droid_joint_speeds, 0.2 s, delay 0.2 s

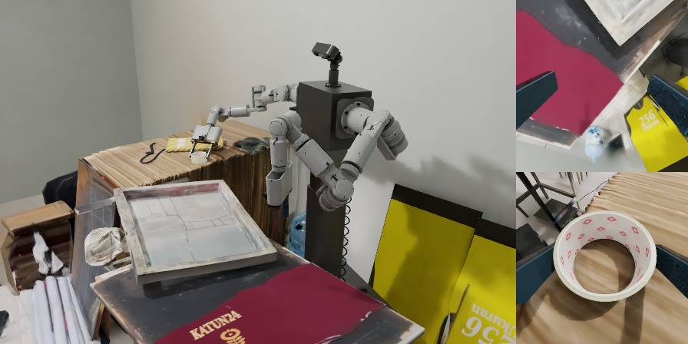R joints -89 16 91 -50 125 83 -94, 434 -667 80, 48 56 -68, 75 -66 -2, 94. L joints -141 -65 123 -106 -62 132 -14, 410 436 191, -6 -1 -100, -63 -78 5, 94. Camera 944 1677 853, -32 -88 -34, -94 34 0

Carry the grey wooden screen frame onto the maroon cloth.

[-0.55, -0.42, 0.34, -0.29, 0.47, -0.06, 0.28, 0.00, 0.02, 0.17, 0.14, 0.06, 0.13, -0.50, 0.01, 0.00]
